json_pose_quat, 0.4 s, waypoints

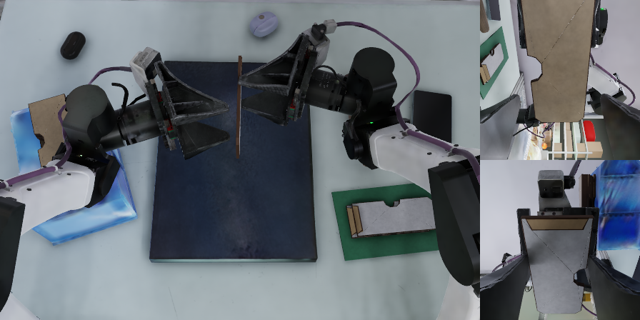R 398 -2 213, 28 96 -2, -4 -1 -100, 62. L 343 41 216, 35 -94 -1, 3 0 100, 84. Camera -4 2 880, 39 1 -92, 2 -100 0
{"right": {"position": [0.398, -0.002, 0.213], "rotation": [0.695, -0.704, 0.112, -0.087], "gripper": 0.062}, "left": {"position": [0.343, 0.041, 0.216], "rotation": [0.694, 0.697, 0.137, 0.118], "gripper": 0.084}}

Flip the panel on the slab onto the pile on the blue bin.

{"right": {"rotation": [0.695, -0.705, 0.114, -0.085], "gripper": 0.050}, "left": {"position": [0.338, 0.020, 0.217], "rotation": [0.691, 0.699, 0.136, 0.119]}}
